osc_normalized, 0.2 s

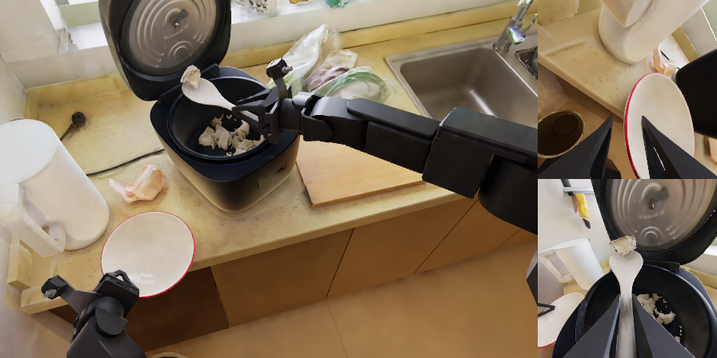R 635 -18 234, 57 80 -19, 78 -60 -16, 16. L 428 286 54, 78 0 -63, 43 -74 53, 41. Camera 113 71 773, 54 -15 -83, -27 -96 0

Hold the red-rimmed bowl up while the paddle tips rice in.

[-0.001, 0.002, 0.003, 0.000, 0.000, 0.000, 1.00, 0.000, 0.000, 0.000, 0.000, 0.000, 0.000, 0.21]
